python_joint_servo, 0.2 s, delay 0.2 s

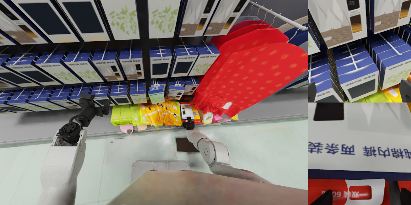R joints -23 -3 -10 7 16 21 -11, 568 -329 38, 76 -22 -61, -9 -97 24, 69. L joints -28 24 21 -135 19 33 14, 463 344 656, 95 -17 -25, -21 -96 -17, 89. Torso joints -514. Base. Camera 158 57 1099, 53 0 -85, 0 -100 0
right.servo_j([-0.396, -0.058, -0.178, 0.115, 0.276, 0.361, -0.191])
right.gripper.move(0.069)
left.servo_j([-0.493, 0.424, 0.360, -2.351, 0.327, 0.568, 0.236])
left.gripper.move(0.089)
torso.move(-0.514)
base.move(0.000, 0.000, 0.000)

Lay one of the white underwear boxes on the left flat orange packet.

right.servo_j([-0.391, -0.056, -0.135, 0.131, 0.234, 0.350, -0.188])
right.gripper.move(0.071)
base.move(0.000, 0.000, -0.001)
